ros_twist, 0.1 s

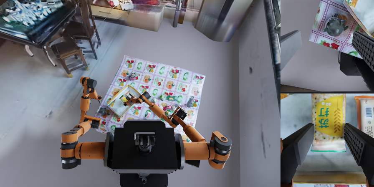R 546 166 42, 39 41 -82, 73 -69 0, 43. L 453 408 209, -2 1 -100, 1 -100 -1, 72. Camera -143 2 1418, 49 2 -87, 1 -100 -2

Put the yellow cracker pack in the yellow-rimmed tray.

right_twist: {linear: {x: 0.000, y: -0.005, z: -0.034}, angular: {x: 0.00, y: 0.00, z: 0.00}}
right_gripper: {position: 0.040}
left_twist: {linear: {x: 0.000, y: 0.000, z: 0.000}, angular: {x: 0.00, y: 0.00, z: 0.00}}
left_gripper: {position: 0.072}
